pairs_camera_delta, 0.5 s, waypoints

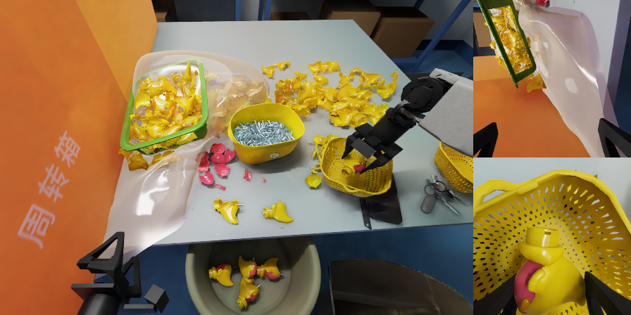R 315 14 559, -28 67 69, -58 -69 44, 55. L -224 189 425, 0 -59 81, 0 81 59, 89. Camera 537, 1 -58 -82

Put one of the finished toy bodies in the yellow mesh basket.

R: position x=-1 y=+11 z=+26 rotation rx=+0.5 ry=-0.2 rz=+0.6 grip=-11
